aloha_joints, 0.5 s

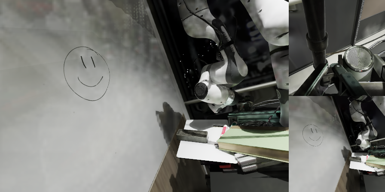R joints -19 16 -5 -163 -81 125 -1, 139 -255 48, -45 -70 -55, -84 54 0, 55. Camera 204 602 419, 49 -86 -18, -83 -39 -39
[-0.331, 0.282, -0.094, -2.845, -1.408, 2.177, -0.026, 0.61]

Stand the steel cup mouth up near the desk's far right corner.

[-0.316, -0.056, -0.059, -2.831, -0.870, 2.120, -0.308, 0.16]
